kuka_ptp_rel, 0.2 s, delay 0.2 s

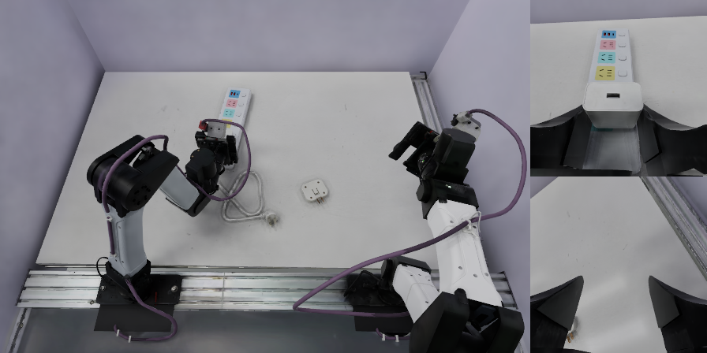R joints -15 52 34 -12 0 20, 297 -373 157, 84 -23 -50, -40 -87 -29, 87. L joints -32 116 33 77 -23 -3, 416 118 61, 98 -16 -9, -16 -99 1, 54. Camera -148 -24 836, 49 2 -87, 1 -100 -2

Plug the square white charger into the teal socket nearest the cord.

L: PTP_REL {A1 -0.09, A2 -0.57, A3 -0.24, A4 -2.87, A5 -0.12, A6 -0.13}
L: GRIP(12.9)
